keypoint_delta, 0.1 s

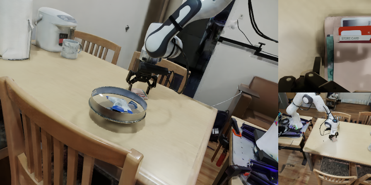R 96 357 890, 0 100 0, -97 0 -23, 90. Camera 363, 10 37 92, 96 -27 0

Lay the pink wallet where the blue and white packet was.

R501497499501501500501501499
